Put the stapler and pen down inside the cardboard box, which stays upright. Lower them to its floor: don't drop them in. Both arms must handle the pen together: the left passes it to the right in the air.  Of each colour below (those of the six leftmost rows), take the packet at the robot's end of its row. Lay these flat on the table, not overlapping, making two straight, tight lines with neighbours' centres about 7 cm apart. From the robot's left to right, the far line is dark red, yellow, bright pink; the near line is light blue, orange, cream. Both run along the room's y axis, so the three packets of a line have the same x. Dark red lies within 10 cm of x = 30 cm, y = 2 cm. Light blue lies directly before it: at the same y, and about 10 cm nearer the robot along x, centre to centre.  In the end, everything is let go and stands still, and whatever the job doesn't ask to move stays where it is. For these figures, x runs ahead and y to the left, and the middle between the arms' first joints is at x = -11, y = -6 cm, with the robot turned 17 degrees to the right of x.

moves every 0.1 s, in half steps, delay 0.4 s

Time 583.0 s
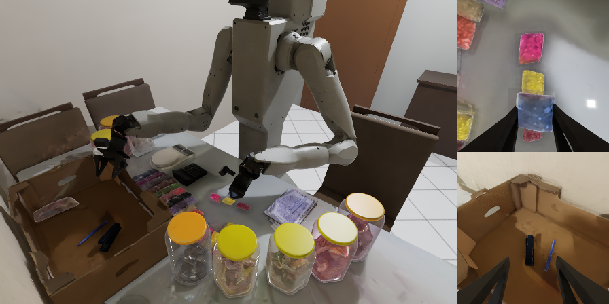C535 R387649426486550415401500516059e466656547 L509695451466593517542498591041e626657484

L551542555e533488603
L531538537e513496575
L508524519
L494510501
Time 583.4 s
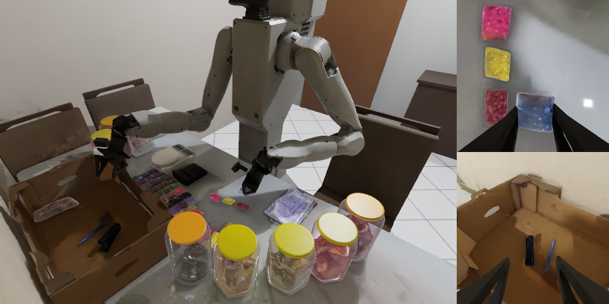C535 R387649426486550415401500516059e466656547 L522699461467593515540499592041e636655499

L494506495498498502504
L496506498e488508521
L496502498e488506519
L494498503
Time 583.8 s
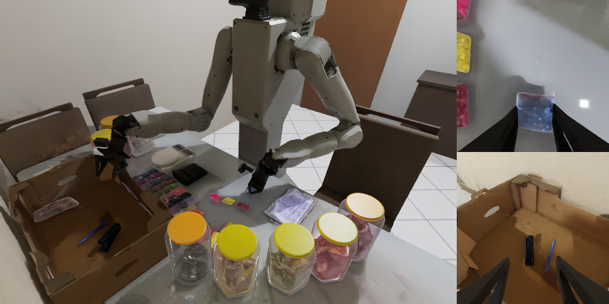C535 R387649426486550415401500516059e466656547 L527705467467593517539497592041e639654510

L495498506
L496498502
L496496502
L496496502
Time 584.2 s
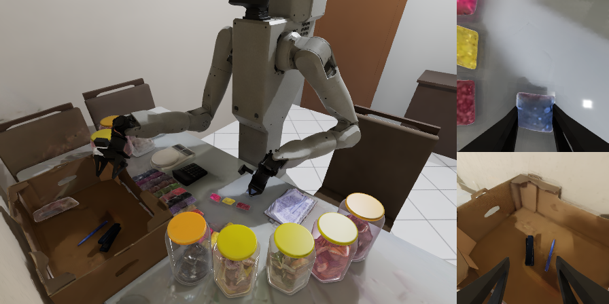C535 R387649426486550415401500516059e466656547 L526706464466593515538499592041e638654512

L498498500
L498498500
L498498500500500500517
L498498500500500500517
L498474500500500500512
L498448500
L462438479498506502500e467518465
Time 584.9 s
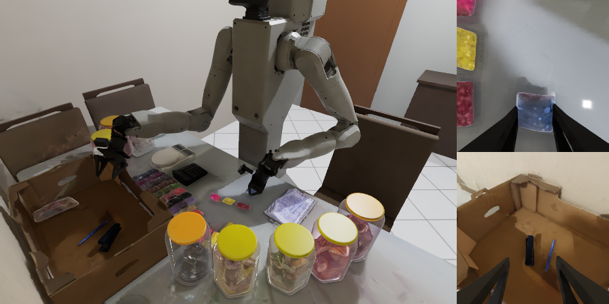C535 R387649426486550415401500516059e466656547 L526706465466593515538499592043e638655512

L432444456498512502500e434534432
L392466428497514506508
L370482420499516506508e380540385
L355496415500520504508e362534374
